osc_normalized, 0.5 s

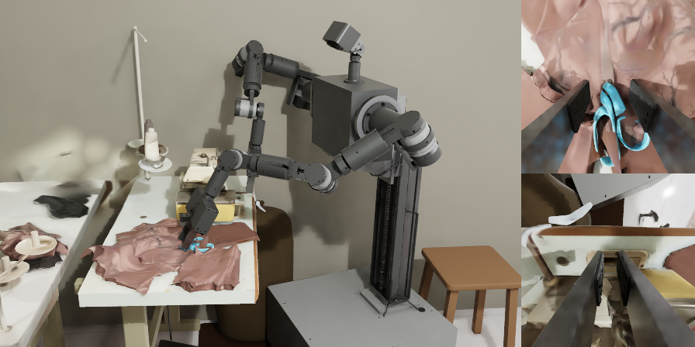R 329 -149 81, 13 -4 -99, 31 95 0, 13. L 639 124 49, 48 -9 -87, -6 -100 7, 44. Camera 950 1679 845, -32 -88 -34, -94 34 0

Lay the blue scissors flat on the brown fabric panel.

[0.000, 0.000, 0.000, 0.000, 0.000, 0.000, 0.72, 0.001, -0.014, -0.043, 0.000, -0.001, 0.000, 0.01]
